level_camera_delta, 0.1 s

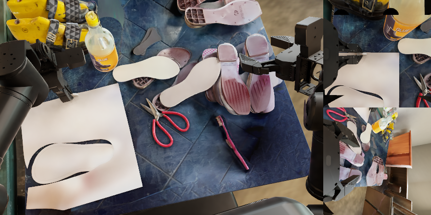R 262 640 416, -42 59 69, 86 2 51, 108. L -312 791 327, 0 100 0, 28 0 -96, 9. Camera 807, 0 94 34, 100 0 0

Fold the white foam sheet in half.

L499500500500500500491
